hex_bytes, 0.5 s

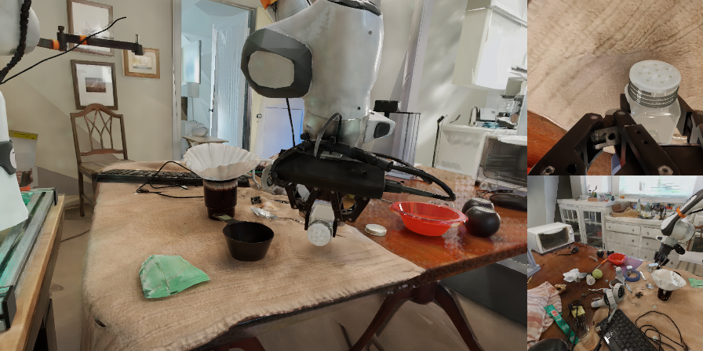R 113 197 503, 7 94 33, -94 -5 34, 43. Camera 243, 1 22 98, 100 -6 0

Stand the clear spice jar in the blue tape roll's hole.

5D98786CB54E901DD1F47
